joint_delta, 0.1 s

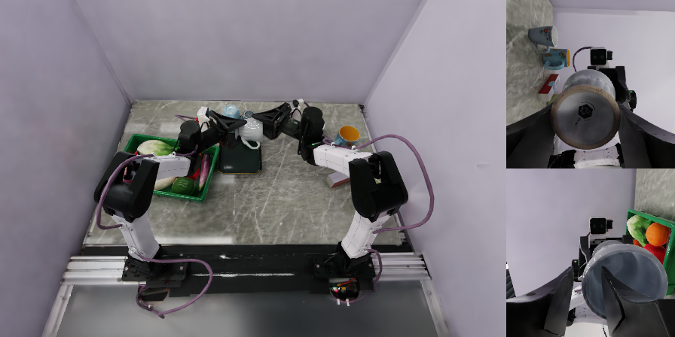R joints 19 105 62 41 -36 91, 431 -26 261, 57 82 -3, -4 -1 -100, 38. L joints -21 107 55 51 31 -89, 422 24 222, 62 -78 -2, 2 -1 100, 73. Camera -124 9 863, 51 -3 -86, -2 -100 2

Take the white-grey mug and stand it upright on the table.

R501497500500501497462 L497497498497493501459
